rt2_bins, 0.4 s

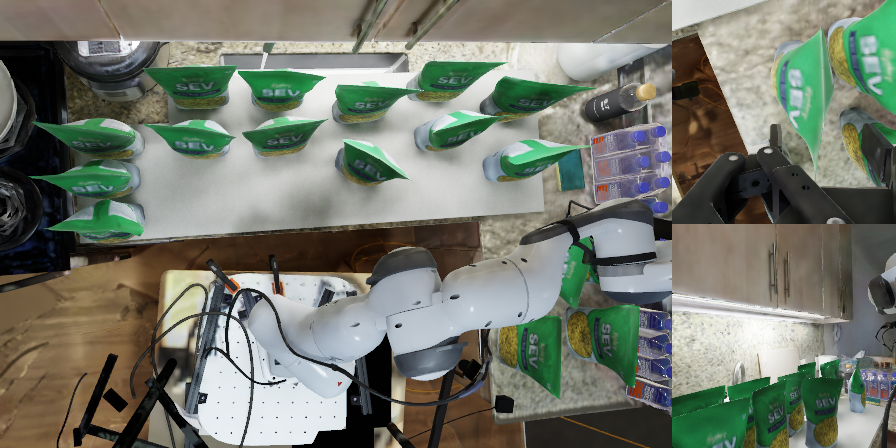R 174 -673 358, -3 -14 -99, -22 -97 14, 61. Camera 225 128 1520, 3 -17 -99, 0 -99 17

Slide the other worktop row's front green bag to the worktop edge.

0 128 128 128 128 128 128 77
